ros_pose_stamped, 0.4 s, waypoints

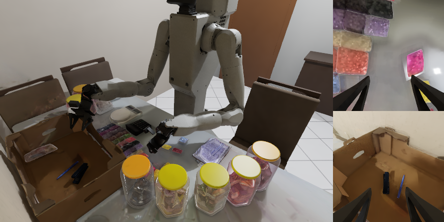R 766 -152 238, 73 47 -50, 54 -84 0, 58. L 475 98 45, 1 -41 -91, -100 -8 3, 74. Camera 1000 658 828, -62 -55 -57, -67 75 0
right_pose: {position: {x: 0.7662, y: -0.1521, z: 0.2385}, orientation: {x: -0.832, y: -0.243, z: -0.479, w: 0.142}}
right_gripper: {position: 0.0584}
left_pose: {position: {x: 0.4750, y: 0.0977, z: 0.0446}, orientation: {x: 0.721, y: -0.660, z: 0.147, w: 0.153}}
left_gripper: {position: 0.0742}

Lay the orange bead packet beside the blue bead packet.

right_pose: {position: {x: 0.7663, y: -0.1522, z: 0.2384}, orientation: {x: -0.831, y: -0.243, z: -0.479, w: 0.143}}
right_gripper: {position: 0.0593}
left_pose: {position: {x: 0.5513, y: 0.0755, z: 0.0448}, orientation: {x: 0.691, y: -0.690, z: 0.147, w: 0.157}}
left_gripper: {position: 0.0753}
